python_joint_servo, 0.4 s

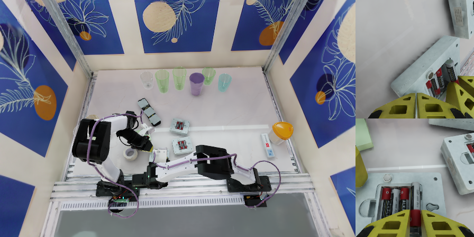R joints 90 130 92 -57 50 96, 128 100 41, 76 -6 -64, -6 -100 1, 9. L joints -10 95 44 -50 41 20, 176 160 39, -27 -61 -75, -32 -68 66, 0. Camera -203 24 971, 52 -1 -86, -3 -100 -1
right.servo_j([1.575, 2.273, 1.610, -0.995, 0.874, 1.682])
right.gripper.move(0.009)
left.servo_j([-0.182, 1.661, 0.760, -0.876, 0.710, 0.346])
left.gripper.move(0.000)

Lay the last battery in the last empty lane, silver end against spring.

right.servo_j([1.577, 2.265, 1.623, -1.004, 0.872, 1.673])
right.gripper.move(0.000)
left.servo_j([-0.179, 1.674, 0.755, -0.873, 0.675, 0.352])
